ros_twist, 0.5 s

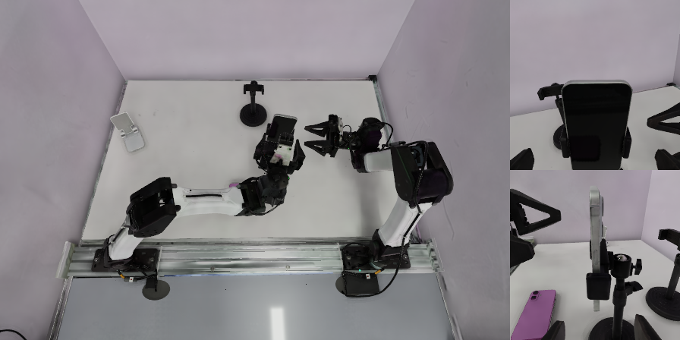R 351 -192 186, 14 99 -1, 99 -14 0, 53. L 301 -95 245, 99 -15 0, -15 -98 -16, 95. Camera -150 -24 948, 45 1 -89, -1 -100 -1

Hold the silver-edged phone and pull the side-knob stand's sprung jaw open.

right_twist: {linear: {x: 0.001, y: 0.000, z: 0.000}, angular: {x: 0.00, y: 0.01, z: 0.00}}
right_gripper: {position: 0.052}
left_twist: {linear: {x: 0.080, y: -0.017, z: 0.006}, angular: {x: -0.02, y: -0.01, z: 0.03}}
left_gripper: {position: 0.095}
